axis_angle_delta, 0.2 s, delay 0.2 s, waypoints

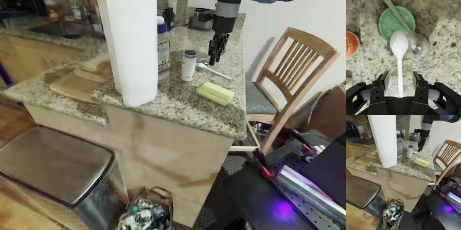R 514 144 59, 0 0 -100, 45 -89 0, 41. Camera 32 621 323, 64 -40 -66, -48 -88 6

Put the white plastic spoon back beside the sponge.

position: -0.1 0.3 -1.1; rotation: 0.00 0.00 1.00 0.9; gripper: 4.1
